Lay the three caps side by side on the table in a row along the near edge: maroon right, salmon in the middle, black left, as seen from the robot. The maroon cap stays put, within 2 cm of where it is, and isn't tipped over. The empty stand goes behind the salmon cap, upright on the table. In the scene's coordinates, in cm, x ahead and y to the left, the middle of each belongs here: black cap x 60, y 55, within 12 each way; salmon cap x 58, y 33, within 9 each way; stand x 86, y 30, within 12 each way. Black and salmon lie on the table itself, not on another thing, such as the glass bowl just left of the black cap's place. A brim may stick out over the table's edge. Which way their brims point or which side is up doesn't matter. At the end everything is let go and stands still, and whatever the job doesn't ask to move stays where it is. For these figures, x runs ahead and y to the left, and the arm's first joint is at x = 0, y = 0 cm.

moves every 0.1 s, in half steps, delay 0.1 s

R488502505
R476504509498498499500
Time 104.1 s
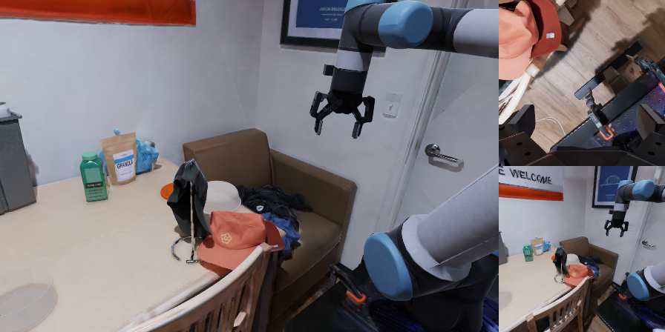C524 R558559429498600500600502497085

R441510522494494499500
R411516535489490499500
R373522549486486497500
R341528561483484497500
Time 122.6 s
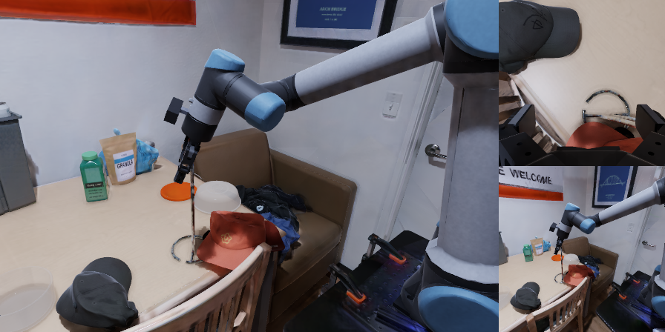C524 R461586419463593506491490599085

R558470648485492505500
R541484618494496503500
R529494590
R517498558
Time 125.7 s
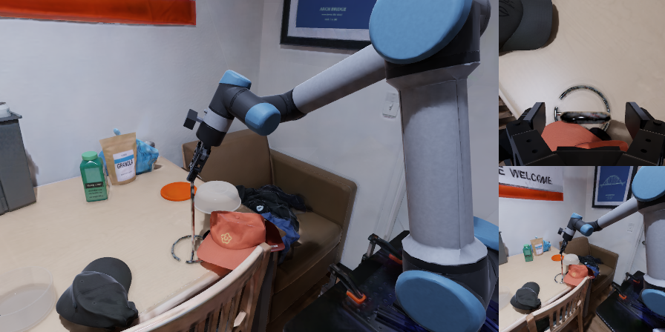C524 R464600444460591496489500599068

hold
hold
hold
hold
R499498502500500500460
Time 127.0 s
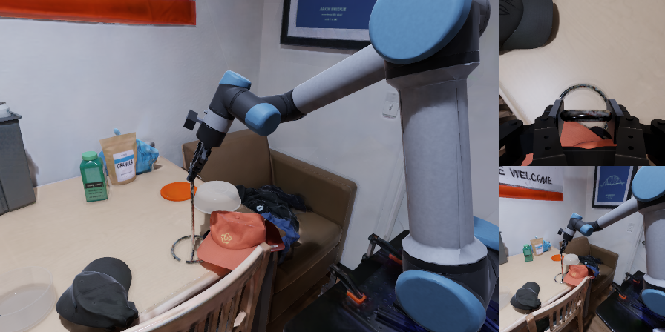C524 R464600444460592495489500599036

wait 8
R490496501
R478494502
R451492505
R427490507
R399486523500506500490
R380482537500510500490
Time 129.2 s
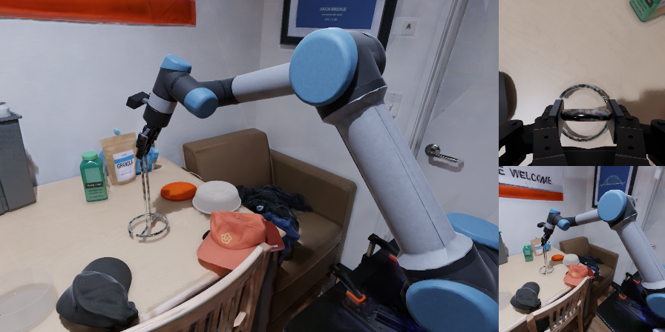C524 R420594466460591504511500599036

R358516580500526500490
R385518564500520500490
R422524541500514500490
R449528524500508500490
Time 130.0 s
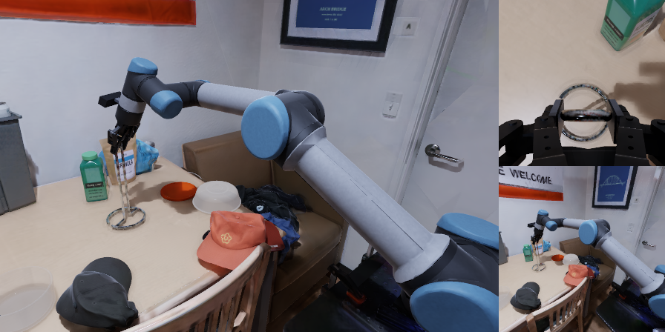C524 R397599479461591510525500597036

R497510498
R497506498
R497504498
R497504498
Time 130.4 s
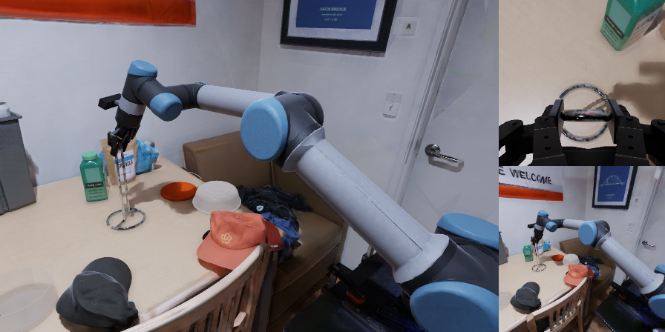C524 R397600479461591510525500597036

R498504496
R498504496
R498504496
R499504497
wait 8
R500504500500500500523
R500504500500500500523
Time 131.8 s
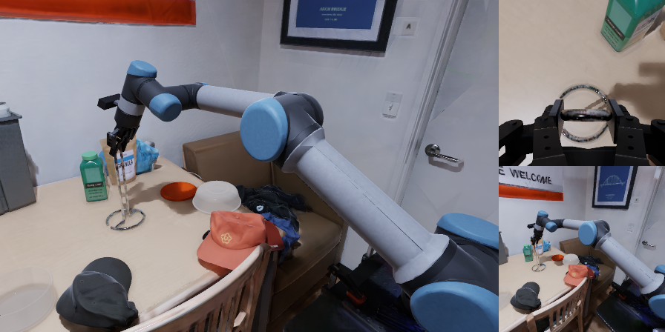C524 R396600479460591510525500597036

R500504500500500500523
R501504498500500500523
R503502499500500500519
hold
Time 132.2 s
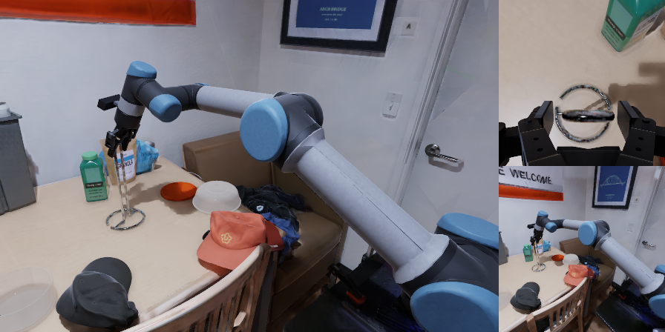C524 R396601479460591510525500597057

R502496501
R501492503
R501488503
R499488502
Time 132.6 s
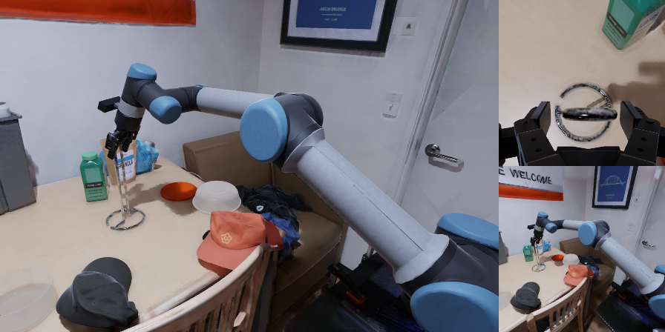C524 R397602479461591510525500597059

R499488502
R499490502
R499492502
R499494502
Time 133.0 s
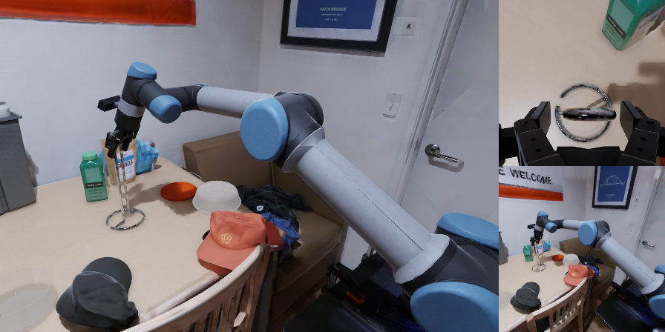C524 R396601479461591510525500597059

hold
hold
hold
hold
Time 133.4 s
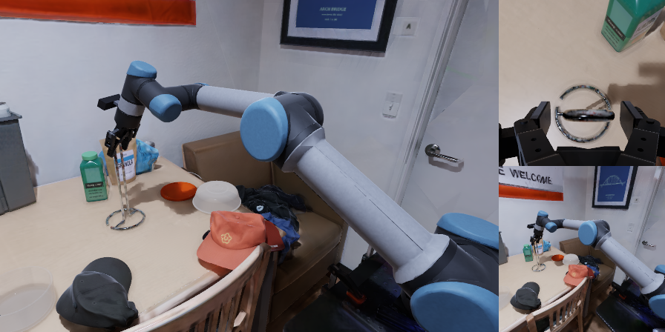C524 R396600479460591510525500597059

hold
hold
R502504501
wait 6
R512496495
R526490492
R564476484
R599462476498500499500
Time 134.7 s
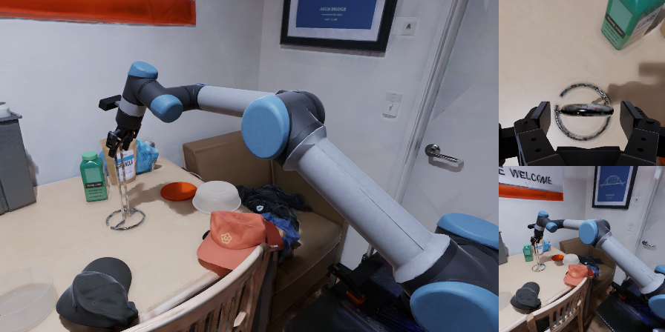C524 R397601479460591510525500597059

R643472476488496498500
R676484478479494497500
R700510488464488495500
R715532494455486495500
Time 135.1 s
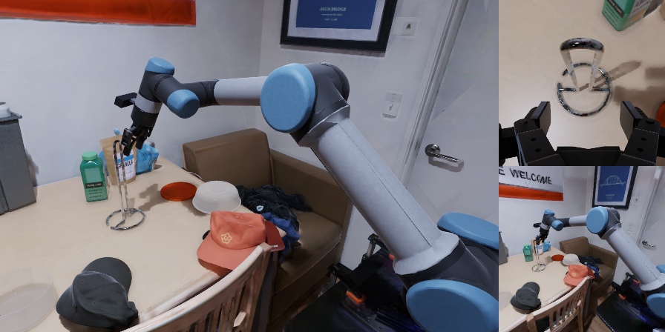C524 R413598476461592506524504597059

R721546500447484493500
R724556503442482492500
R725560504439482493500
R726560507439480493500
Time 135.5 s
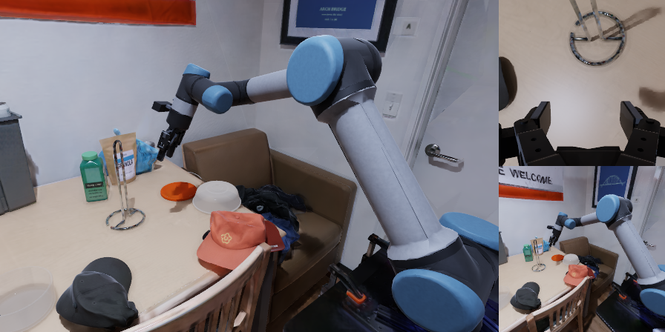C524 R439603477465592484518523596059

R726560507439480493500
R726560507439480493500
R726560507439480493500
R726560507437482494500
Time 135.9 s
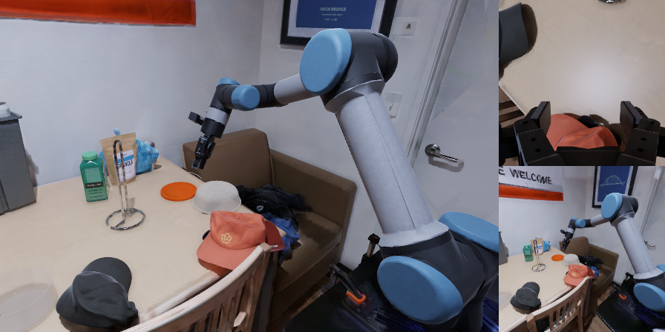C524 R467611478470586459511546588059

R716558505441482494500
R705560504444484493500
R669568495453486494500
R636576488461488496500
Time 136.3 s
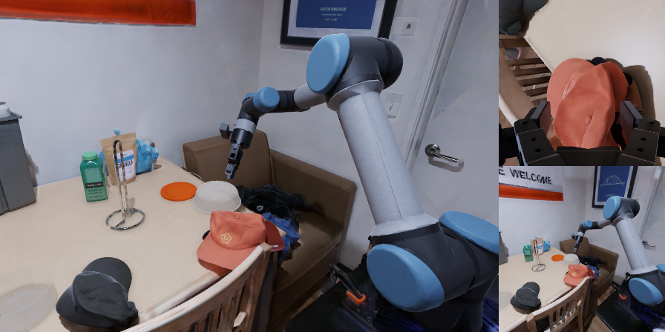C524 R490617479476576439507564577059

R588588474474492497500
R550598464482494499500
R524590463489498499500
R508576466494498499500
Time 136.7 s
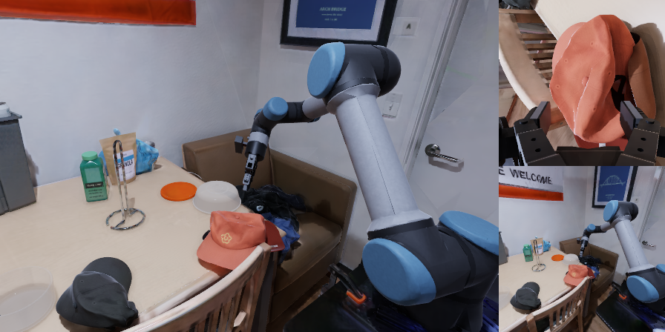C524 R505627477480566428504574567059

R502554476
R500536484
R499522490
R499514493
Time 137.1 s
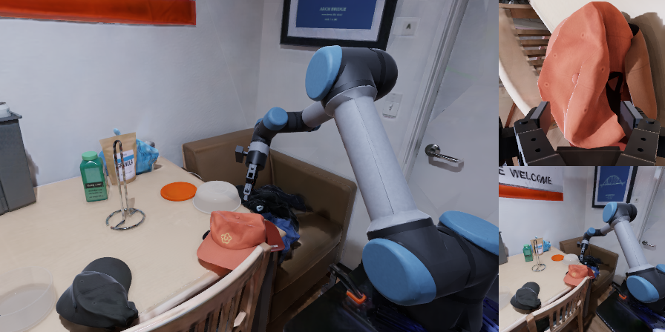C524 R506634474481565427504575566059

R499510495
R499508495
R499504497
hold
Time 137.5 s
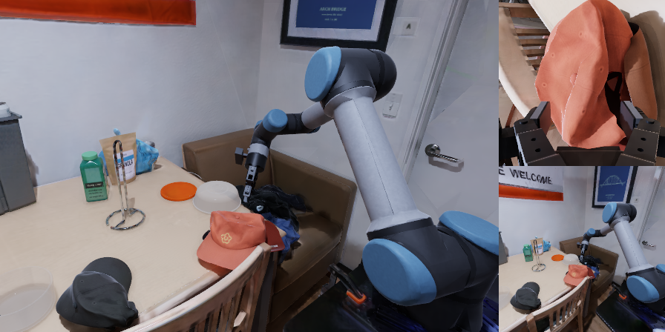C524 R506635473481565426504576565059

hold
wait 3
R497506494
R495512488
R490530469
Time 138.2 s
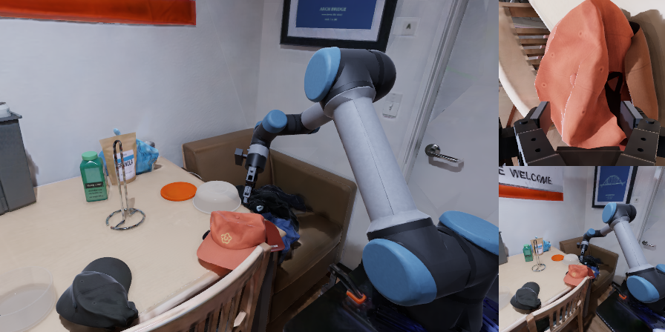C524 R506636473481565426504576565059

R486546453
R484552447
R483552444
R486548448
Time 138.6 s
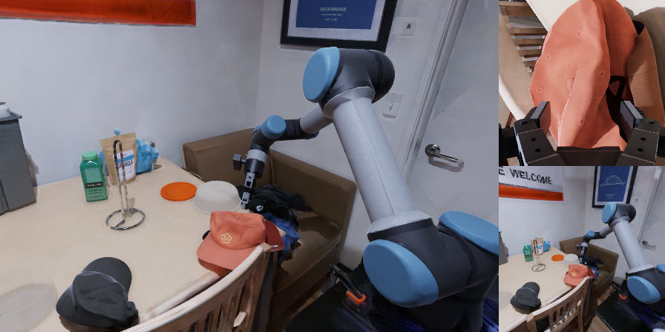C524 R505640468481565426504576565059

R487544451
R489538459
R490532465
R493522475
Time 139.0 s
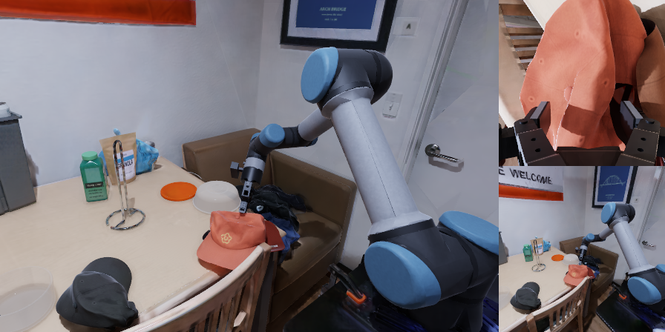C524 R503645462481565426504576565059

R496516484
R497510489
R499506495
R500504496
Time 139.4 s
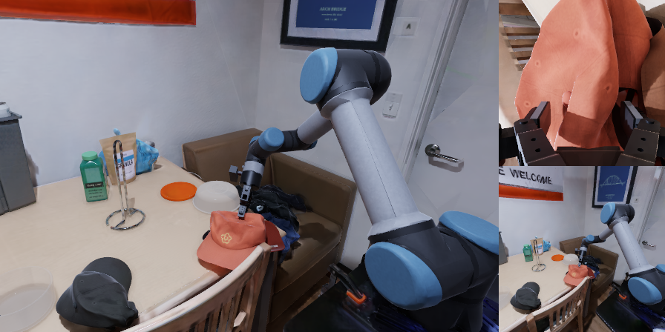C524 R502647460481565426504576565059

hold
hold
R500500500500500500460
R500500500500500500460
